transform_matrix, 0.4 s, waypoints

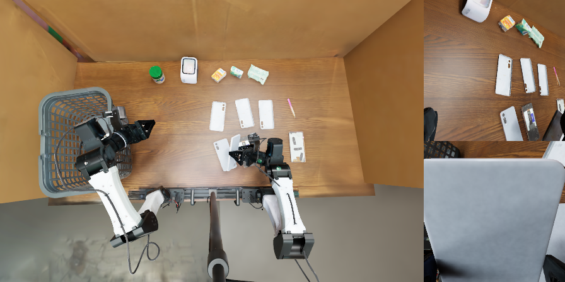R 220 -108 168, 31 81 -50, 35 -58 -74, 81. L 304 262 341, 62 -45 -64, 0 -82 57, 95. Camera 141 1 1019, 15 0 -99, 0 -100 0
right matrix: 0.887 0.345 0.307 0.220 -0.054 -0.583 0.811 -0.108 0.459 -0.736 -0.498 0.168; gripper: 0.081
left matrix: 0.782 -0.002 0.623 0.304 0.355 -0.820 -0.448 0.262 0.512 0.572 -0.641 0.341; gripper: 0.095

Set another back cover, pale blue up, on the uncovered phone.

right matrix: 0.912 0.282 0.299 0.232 0.039 -0.784 0.620 -0.136 0.409 -0.554 -0.725 0.151; gripper: 0.077
left matrix: 0.807 0.219 0.549 0.320 0.291 -0.956 -0.046 0.360 0.515 0.196 -0.835 0.353
